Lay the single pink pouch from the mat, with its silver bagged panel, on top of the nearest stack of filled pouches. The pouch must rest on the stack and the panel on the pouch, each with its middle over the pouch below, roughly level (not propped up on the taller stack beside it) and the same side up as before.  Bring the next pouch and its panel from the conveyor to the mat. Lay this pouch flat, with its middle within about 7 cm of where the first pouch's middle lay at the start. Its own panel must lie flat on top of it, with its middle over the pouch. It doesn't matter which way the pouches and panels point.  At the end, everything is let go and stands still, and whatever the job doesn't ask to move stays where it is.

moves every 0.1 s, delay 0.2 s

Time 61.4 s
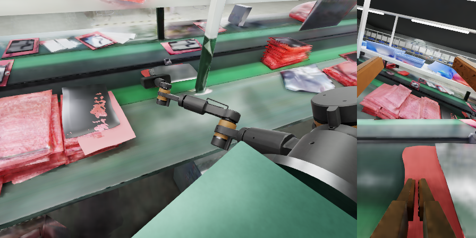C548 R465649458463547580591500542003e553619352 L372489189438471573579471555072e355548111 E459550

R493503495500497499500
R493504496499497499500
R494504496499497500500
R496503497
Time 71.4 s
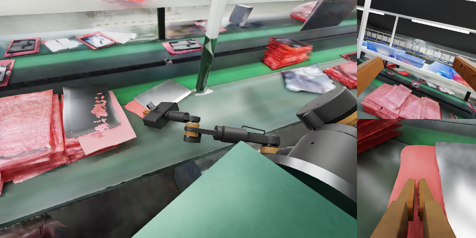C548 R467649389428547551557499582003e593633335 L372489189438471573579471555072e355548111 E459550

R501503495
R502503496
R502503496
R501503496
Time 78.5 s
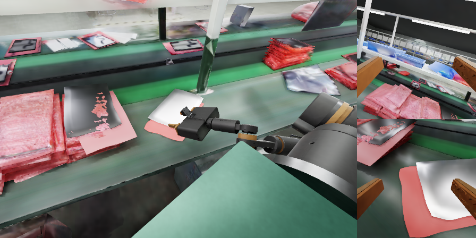C548 R503628361429549550558500582072e626624321 L372489189438471573579471555072e355548111 E459550

hold
hold
hold
hold
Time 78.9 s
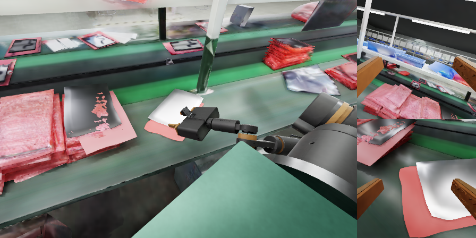C548 R503628361429549550558500582072e626624321 L372489189438471573579471555072e355548111 E459550

done
